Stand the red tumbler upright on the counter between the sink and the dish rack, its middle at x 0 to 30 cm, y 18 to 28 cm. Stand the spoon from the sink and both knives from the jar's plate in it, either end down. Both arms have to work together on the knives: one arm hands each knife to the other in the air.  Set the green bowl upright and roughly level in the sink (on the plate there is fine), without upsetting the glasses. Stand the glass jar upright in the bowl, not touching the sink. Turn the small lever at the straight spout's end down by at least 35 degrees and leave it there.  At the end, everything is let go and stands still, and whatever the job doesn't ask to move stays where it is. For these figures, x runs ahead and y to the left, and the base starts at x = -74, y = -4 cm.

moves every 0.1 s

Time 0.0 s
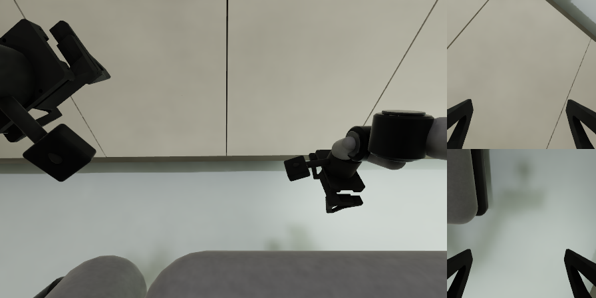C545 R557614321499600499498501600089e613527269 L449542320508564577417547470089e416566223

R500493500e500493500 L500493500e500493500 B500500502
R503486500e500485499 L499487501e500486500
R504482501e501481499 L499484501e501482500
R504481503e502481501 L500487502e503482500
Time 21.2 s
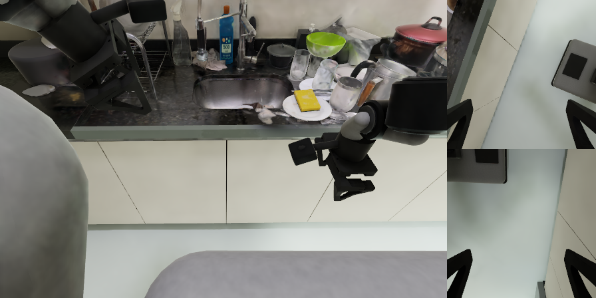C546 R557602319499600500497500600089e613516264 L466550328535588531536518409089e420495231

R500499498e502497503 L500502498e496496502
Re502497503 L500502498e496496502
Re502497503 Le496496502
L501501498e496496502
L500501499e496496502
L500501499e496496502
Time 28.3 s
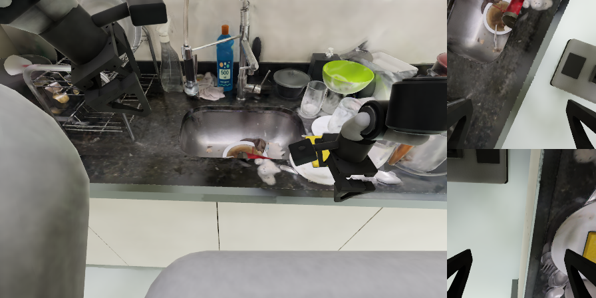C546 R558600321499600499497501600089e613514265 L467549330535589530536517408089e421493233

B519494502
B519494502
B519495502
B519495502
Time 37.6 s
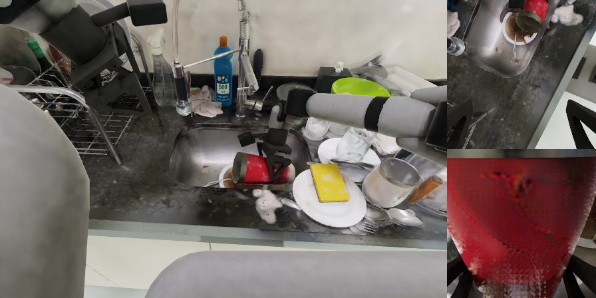C545 R531633355484591461488538592079e581545305 L465549332535589530536517408089e419493235

R499498501
R499498501
R500498501
R500498501
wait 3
R491486498503503507490
R482472495505507514490
R481465497507510516490
R487466499508511515490
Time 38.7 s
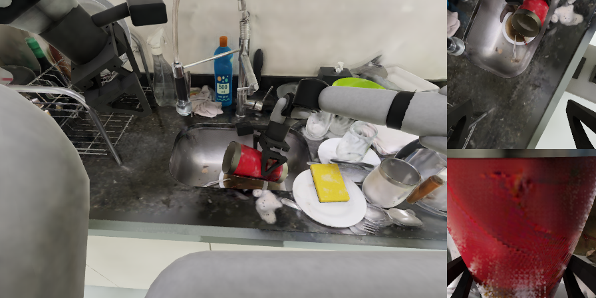C545 R523622353464588468490530595079e588543301 L465549332535589530536517408089e419493235

R484471496507510515490
R480473496506510515490
R477478495506510515490
R474481494506509516490
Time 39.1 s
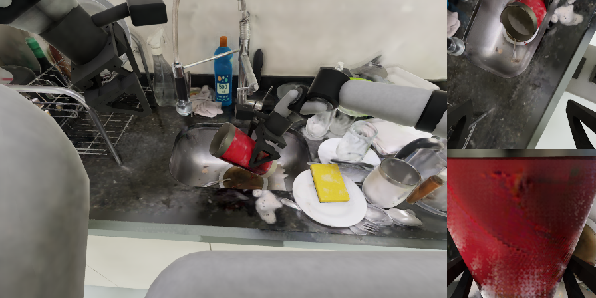C545 R514610351443580483497519598079e597543295 L465549332535589530536517408089e419493235

R471485495506509516490
R469488495506510516490
R479493497504506510490
R478495497504505510490
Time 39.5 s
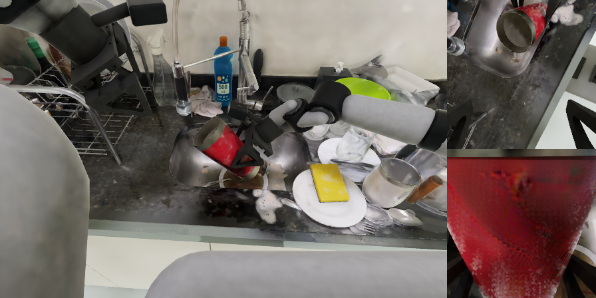C545 R503606349428570495505513599079e599549292 L465549332535589530536517408089e419493235

R471494499505508513490
R474492499504506511490
R473496495503505511490
R466493497506507514490
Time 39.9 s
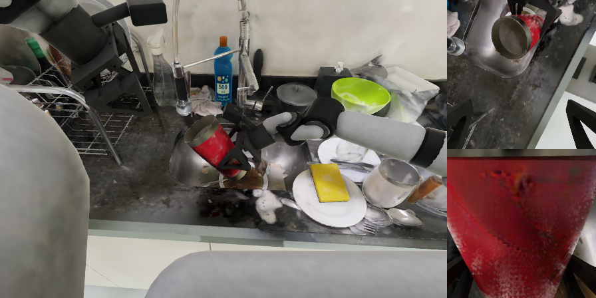C545 R495605349420559507514508599079e599556290 L465549332535589530536517408089e419493235

R470491496504505512490
R470491495504505512490
R467493497505508514490
R470491495504505512490
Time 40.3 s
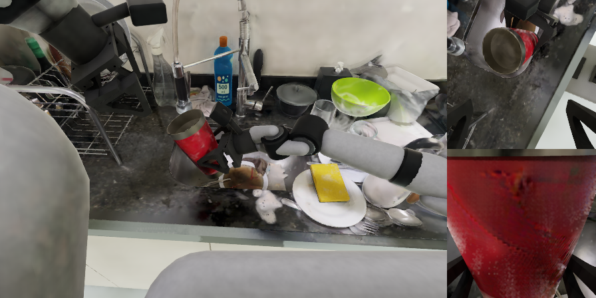C545 R483602348412544517521505598079e595565289 L465549332535589530536517408089e419493235

R469494493503504511490
R467495498505507512490
R466492498505506513490
R465495496504505512490e475530494
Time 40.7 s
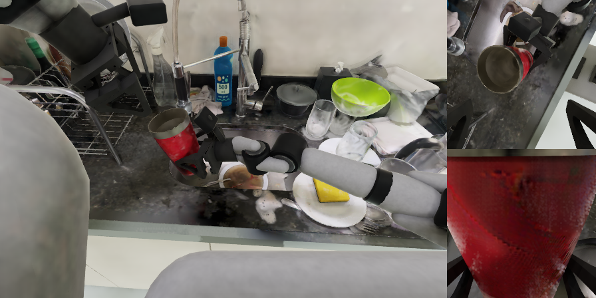C545 R471600347408530526528501596079e588575288 L465549332535589530536517408089e419493235

R464499499503506510490
R468498500502505509490
R466497500503503508490
R464497503503504508490
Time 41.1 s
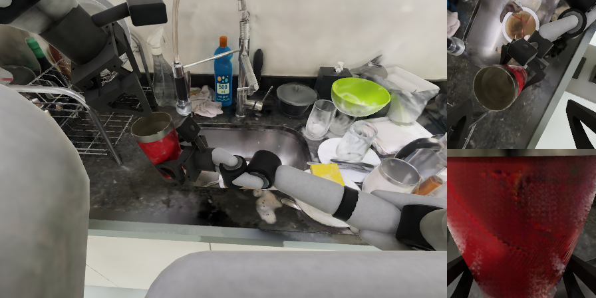C545 R459603348408520532533501594079e578584287 L465549332535589530536517408089e419493235

R466495502502504508490
R466497502502503507490
R464501504502502506490
R463501504502502506490
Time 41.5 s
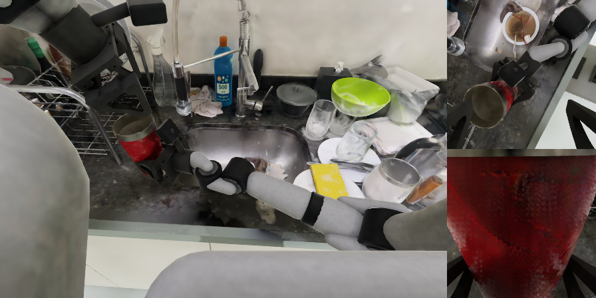C545 R446604350408513536537501593079e565589288 L465549332535589530536517408089e419493235

R474497500501502505490
R478498499501501504490
R481504502501502504490
R482507502501502503490
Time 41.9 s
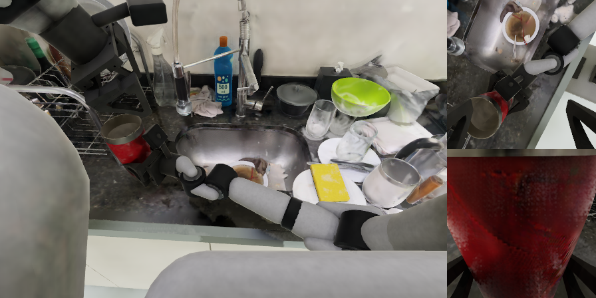C545 R438608351408510538538501592079e557591288 L465549332535589530536517408089e419493235

R487502500501501503490
R493500500
R497502500
R498503500
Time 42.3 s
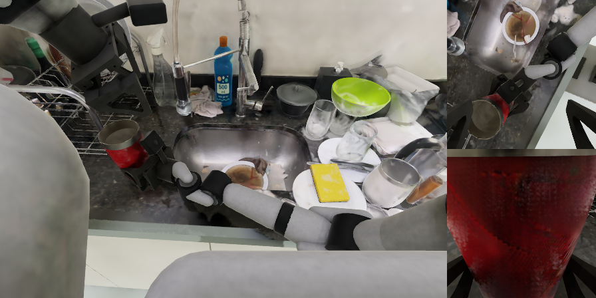C545 R436611351408509539539501592079e553592287 L465549332535589530536517408089e419493235

R498501501
R498500501
R498500501
R498501501
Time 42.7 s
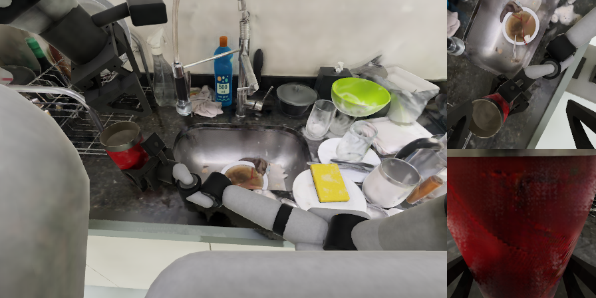C545 R436612351408508538539501592079e552592287 L465549332535589530536517408089e419493235

R498501501
R498501500
hold
hold
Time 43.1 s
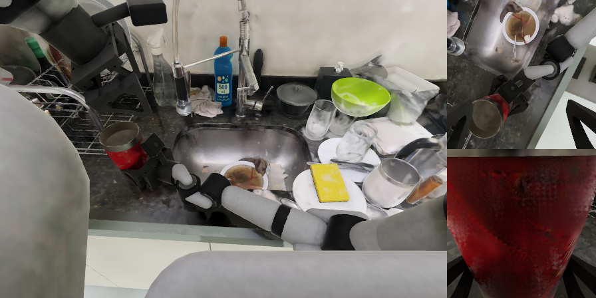C545 R435612351408507539539500592079e552592286 L465549332535589530536517408089e419493235

hold
hold
hold
hold
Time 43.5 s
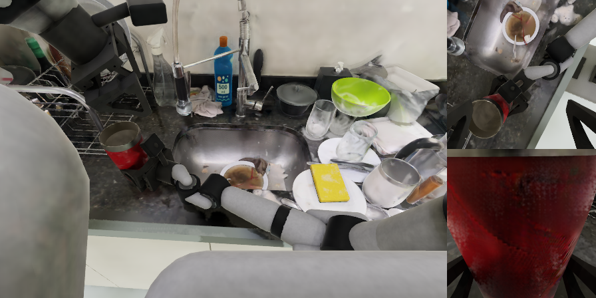C545 R435612351408507539539501592079e551592286 L465549332535589530536517408089e419493235

hold
R500500500500500500514
R500500500500500500512
R501500500500500500511
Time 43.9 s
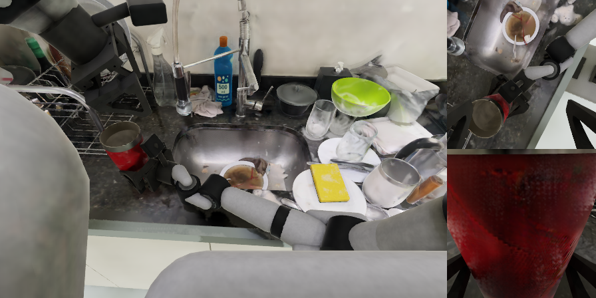C545 R435613351408507539539501592088e551592286 L465549332535589530536517408089e419493235

hold
R500498500
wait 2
R514498495500500499500
R528497489500500498500
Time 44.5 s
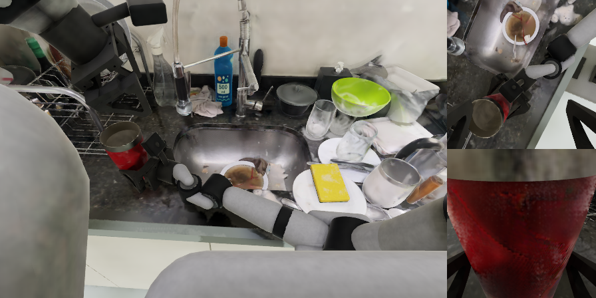C545 R437610349408504538538501592089e554593285 L465549332535589530536517408089e419493235

R536500485499500497500
R526507490499500496500
R526504492499500495500
R529496490499500494500
